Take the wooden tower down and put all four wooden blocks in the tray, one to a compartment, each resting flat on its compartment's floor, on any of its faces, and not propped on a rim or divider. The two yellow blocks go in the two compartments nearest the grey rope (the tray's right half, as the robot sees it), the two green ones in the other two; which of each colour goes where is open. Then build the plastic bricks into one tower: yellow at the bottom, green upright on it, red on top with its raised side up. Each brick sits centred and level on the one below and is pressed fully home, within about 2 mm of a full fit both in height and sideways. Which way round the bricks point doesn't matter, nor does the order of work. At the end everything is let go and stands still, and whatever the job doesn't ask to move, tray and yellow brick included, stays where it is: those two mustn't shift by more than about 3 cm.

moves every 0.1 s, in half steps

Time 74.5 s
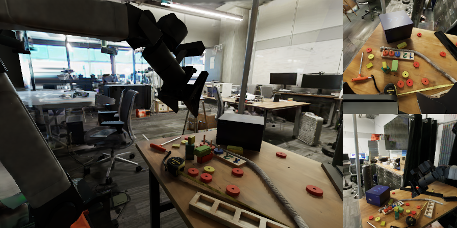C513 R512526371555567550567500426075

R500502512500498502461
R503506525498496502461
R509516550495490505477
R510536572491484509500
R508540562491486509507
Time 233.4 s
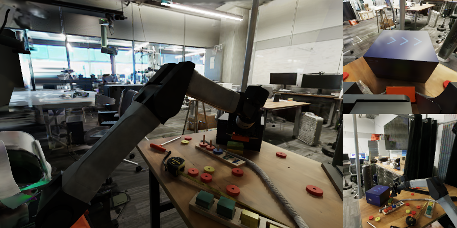C513 R572560415528544586594505467060

R493544505497498508490
R494526503
R493508505
R495500503
R495500503
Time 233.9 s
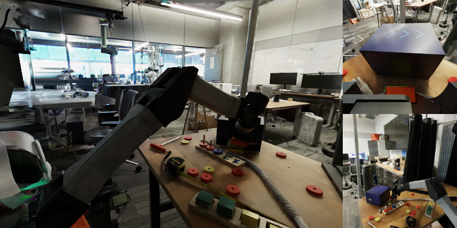C513 R571565416526545585594507468060

hold
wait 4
R495502503
R493502509500498500490
R491502509
R488502510
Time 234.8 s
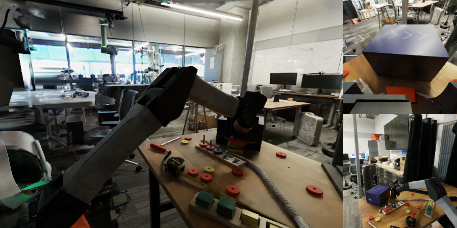C513 R570564417525545586595507469060

R488502510500498502490
R491504509
R491504505498498502490
R494504503
R496504499
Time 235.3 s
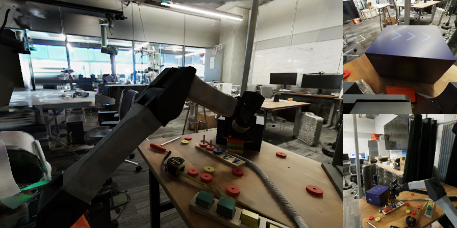C513 R569564419524545586595506470060

R496504499
R496504499
R498504500
R496504499
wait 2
R496508501
R495514505
R494536501492502503490
R494560497485504504490
R494570497482506501490
R493578495477506503490
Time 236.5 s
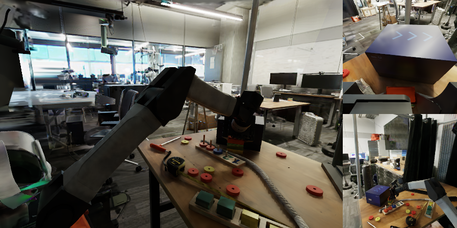C513 R569564419525546585595503470060

R493578495477506507490
R493578493477504509490
R495576491478504511490
R495576491480504511490
R495578491480504511490
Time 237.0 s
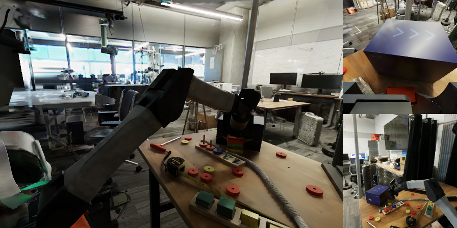C513 R569565420526553581595500470060

R493578491480504513490
R493578491480504513490
R493578491482504514490
R492594483480506515490
R490610472479508517490
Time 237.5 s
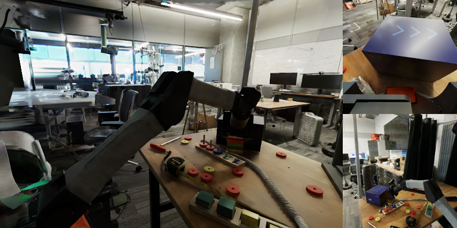C513 R569565420525556579595500470060

R480620469481508524490
R471630464479506531490
R469630465479506523490
R468628469476506515490
R469632463475506521490
R471630464476508527490
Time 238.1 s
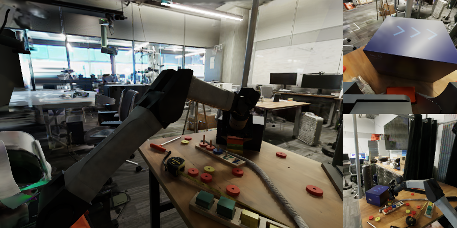C513 R568565420526555579595499470060

R483586477485506520490
R493544489492502511490
R495524493497502508490
R500504498501500504490
R500508498
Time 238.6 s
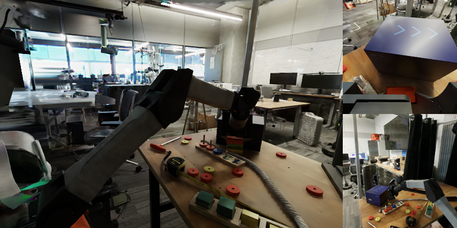C513 R568565419525556579595500470060

R500508498
R502508498
R502508498
R502508498
R504508499
R504508499
R504508499
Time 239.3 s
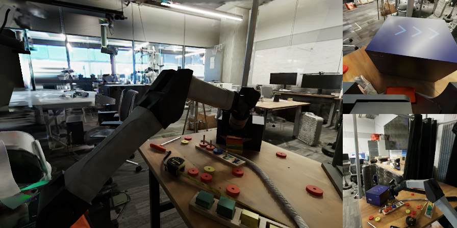C513 R567565420524556579596501470060

R505508497
R505508497
R503508496
R503508496
R501508496
R500508498
R500508498
R500508498
R500508498
R498508500
R498508500
R500498498
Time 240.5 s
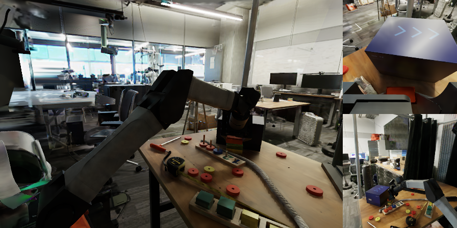C513 R568565420524555580595501470060

R500488498500500498490
R500464500505500495490
R500440500505500491490
R500428500508500489490
R500416500508500487490
R501418494510500489490
R502420488511502491490
R506426473515504496490
R510430461516506500490
R510430461514506500490
R509440463512508500490
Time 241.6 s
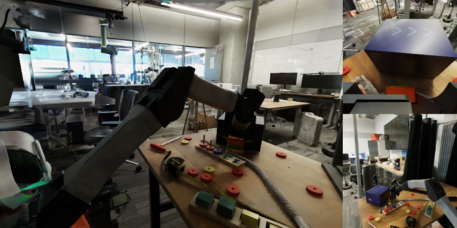C513 R568565416524552582595507469060

R507446467510508499490
R502448472510506499490
R499452482508506499490
R495454489506504497490
R495458495503504496490
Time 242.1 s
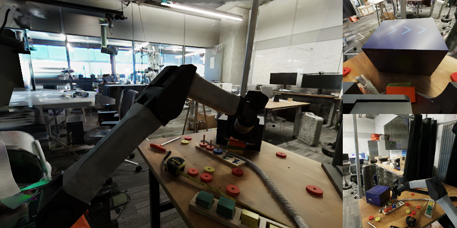C513 R569565414524550583594510467060

R493462495
R492464497502502498490
R492468499
R492466497
R492468497
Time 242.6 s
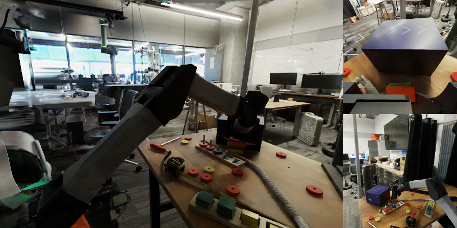C513 R569565414524549584593511466060

R495468495
R495468495
R495468495
R495466495
R495468495
R498470498
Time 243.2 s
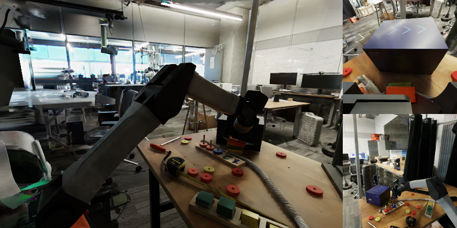C513 R568565414524550583593512466060

R500470498
R504472501501502494490
R504472501501502494490
R506474503501500494490
R503476505503500494490
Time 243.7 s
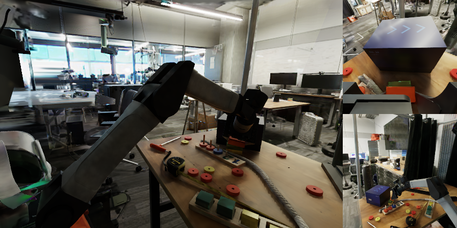C513 R567564413525551582593512464060

R505478507503498492490
R505480507503498494490
R503486506
R503488506
R503490506
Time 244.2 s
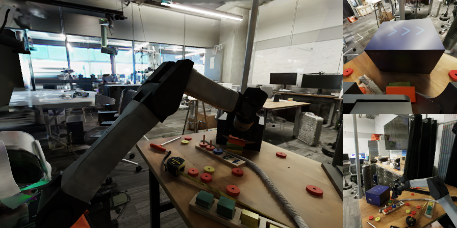C513 R568563413525550582593512464060

R503490506
R503492505
R501496504
hold
R498506502
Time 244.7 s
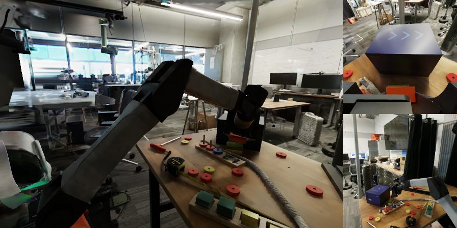C513 R569560413526549583593510465060

R496508499
R498508500
R498508500
R498508500
R503510506501500496490
R508510513501500494490
R508514513501500494490
R505524509
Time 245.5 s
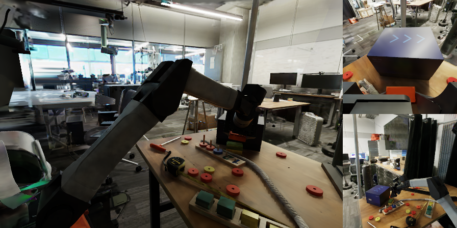C513 R569559416527547584594507466060

R508532503496502499490
R508542499494504501490
R508544499494504501490
R506548499494504503490
R506552499493504505490
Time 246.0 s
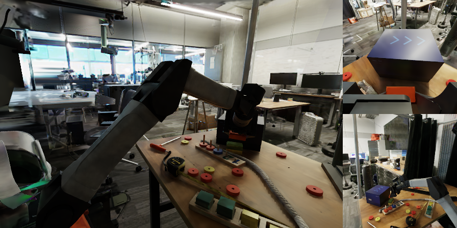C513 R569559416528546584594506466060

R505552497493504505490
R506552497495504505490
R505552497495502505490
R505552497493502507490
R503554494493502507490
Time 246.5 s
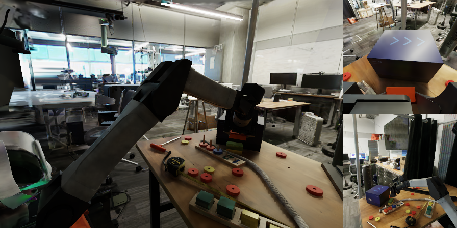C513 R569559416528546584594505466060

R503554494493504507490
R503546496495504507490
R503530496497502504490
R501516496
R498506498
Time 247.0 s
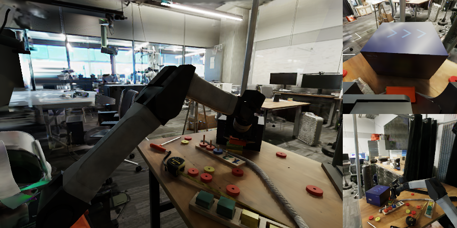C513 R570564416528548583594506465060

R499506496
R497506495
R499506496
R498504498
hold
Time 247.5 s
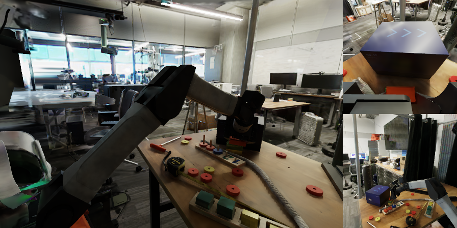C513 R570565416528548583594506465060

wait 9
R496498501500498500490
R495496505502496500490
R491496507504492501490
R485496508504490501490
R481496509504486501490
R479496509504486503490
R481496507504488503490
R485496506504490503490
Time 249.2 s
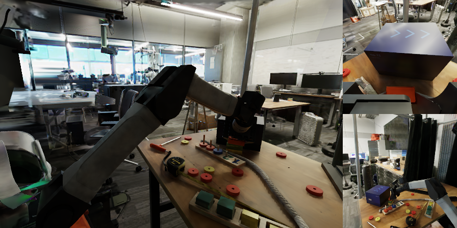C513 R569565417525547585595507469060

R487498504502492502490
R487498504502492502490
R490498503502494500490
R492498503
R496496501
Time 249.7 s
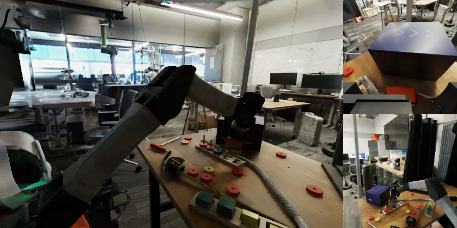C513 R567565417521546586596508472060

R500494502
R500494500
R500494502
R500494502
R500494502
R500494500
R500494502
R500494502
R500494502
R500494500
R500494500
R500494502
R502494502
R502494502
R502494502
R502494502
R502494502
R502494502
R497504504500500500490
R493514505498498502490
R494538501492502501490
R496560497484504500490
R496572497480506499490
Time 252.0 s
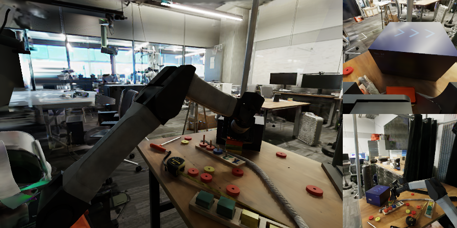C513 R567565418522547586596506472060

R494580497476506499490
R495580495475506503490
R495578495475504507490
R495576495477504509490
R499576496481504509490
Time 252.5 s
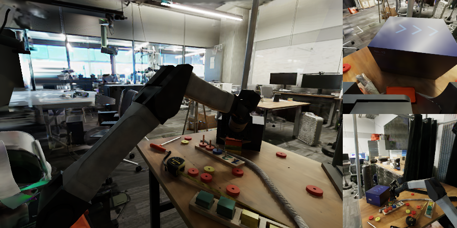C513 R566566418524553581596502470060

R500578498481504509490
R501578496481502509490
R501578496483502508490
R501578496483502508490
R498594488480504511490
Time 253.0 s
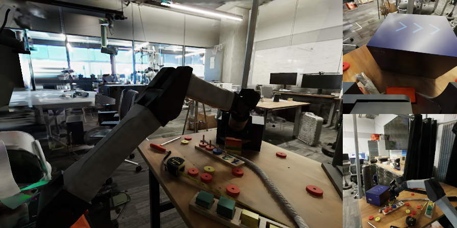C513 R566566418523557579596501471060

R495610479480506515490
R487620474481506522490
R478628469480506527490
R474628472479506521490
R471628474476504515490
R474630470477506519490
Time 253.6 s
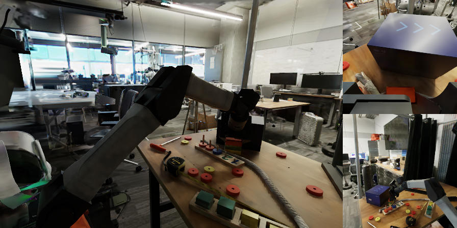C513 R566566417524556579596500471060

R476630468476506525490
R487588480485504518490
R499544496493502509490
R502522500497500506490
R505504505500500502490
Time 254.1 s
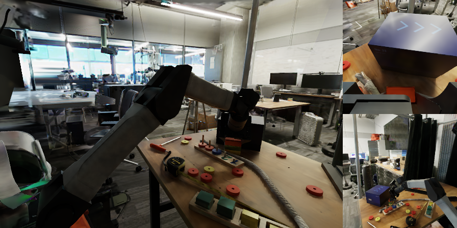C513 R565566417523557579596501471060

R507506505
R507508505
R509508507
R509508505
R509508507
R509508507
R509508507
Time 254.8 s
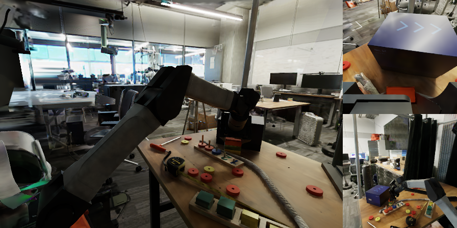C513 R566566417523557579596501471060

R505508505
R504508503
R502506502
R502508500
R500506500
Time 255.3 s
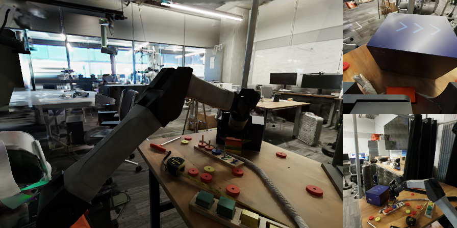C513 R566566418523557579596501471060

R500506500
R500506498
R500508498
R498506498500500500514
R498506498500500500514
R496508497500500502514
R497506495
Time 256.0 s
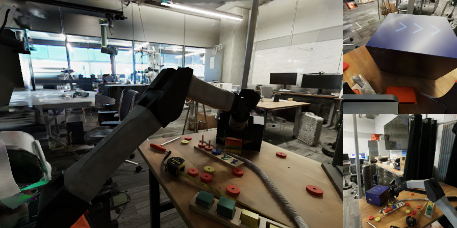C513 R567567418524556579596501471074

R497504495
R497504495
R496462497503500494500
R498418498508500489500
R500400498510500485500
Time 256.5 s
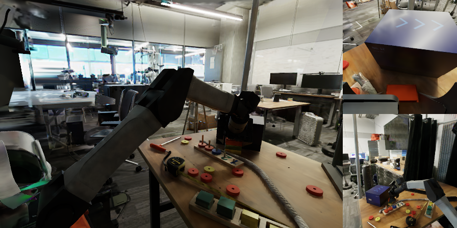C513 R566568418523557579596502471074

R502382498511500481500
R496378499511500481500
R490380499511502481500
R471390478508510485500
R455398461506520487500
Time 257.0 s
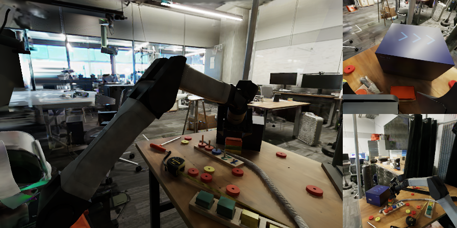C513 R563558416527553580595498469074

R459410464503520490500
R457418460501526490500
R454432451499530492500
R442444437496534497500
R462444454499528494500
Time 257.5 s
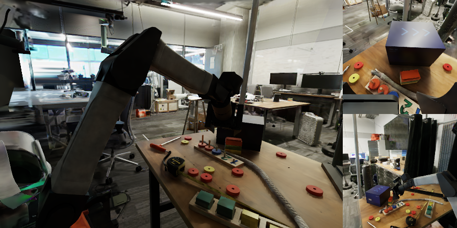C513 R552553407537556574590499457074

R466442455501530492500
R459444448499532494500
R444450436498536498500
R462446454501528494500
R462448452501530494500
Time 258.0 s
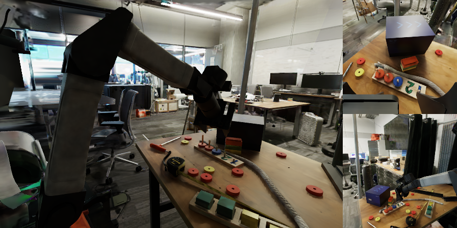C513 R542551398546559567583499444074

R457454444499532496500
R445458434498536498500
R461454450501530496500
R461454448501530494500
R456460441501532496500
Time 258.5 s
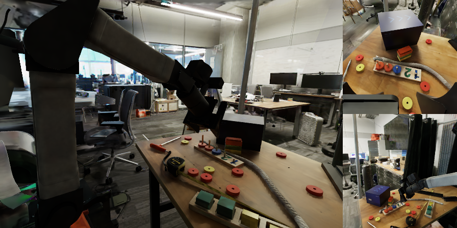C513 R532549388555562556572499430074

R441466431500536500500
R461462450503530496500
R463460448503530496500
R456466441500532498500
R441470431500536500500
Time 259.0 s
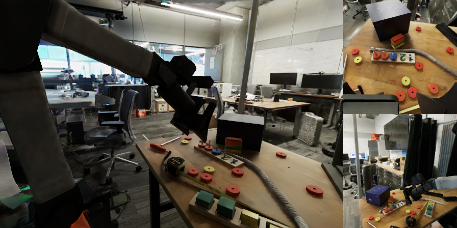C513 R520548377560567544559500419074

R461466450503530494500
R468464453505528495500
R468472453503528496500
R464476453503526496500
R471472462505524495500
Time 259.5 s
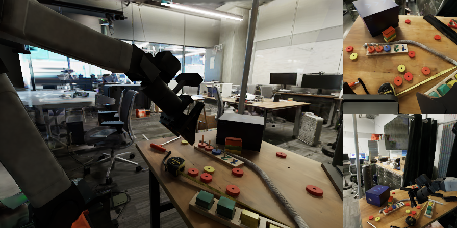C513 R512546370564569535548500412074

R477472464505520495500
R482476469503516494500
R486478474503514494500
R487480478503512494500
R487480478503512494500
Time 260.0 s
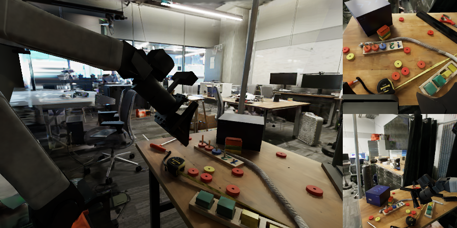C513 R508545365566569529540500408074

R485478478503510494500
R485478478503510494500
R489478480503510494500
R494480485503508494500
R498482488503506494500
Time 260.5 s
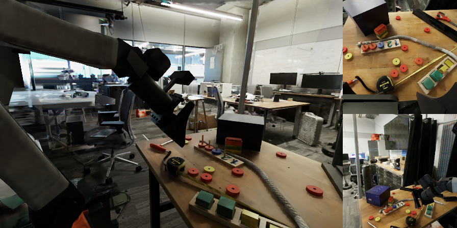C513 R506545363566570526536501407074

R497480490503504492500
R497482490503502492500
R497482490501502492500
R499484492
R501490494
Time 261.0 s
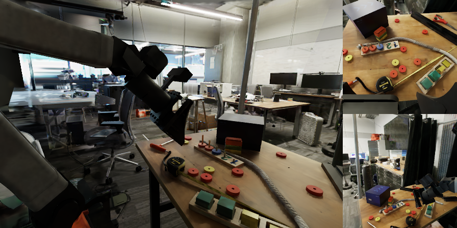C513 R506543362569568526535501406074

R500496498
R500496500
hold
hold
hold
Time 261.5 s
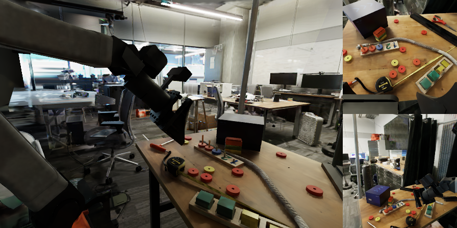C513 R506543362569567526535500406074

hold
hold
hold
hold
hold
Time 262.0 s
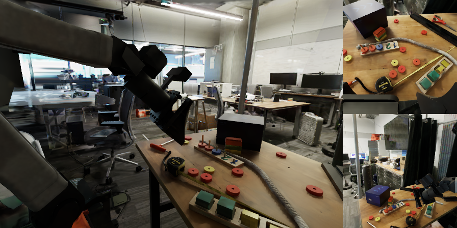C513 R506543362569567526535500406074

hold
hold
hold
hold
hold
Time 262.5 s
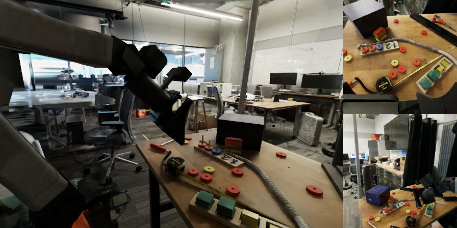C513 R506543362569567526535500406074

done
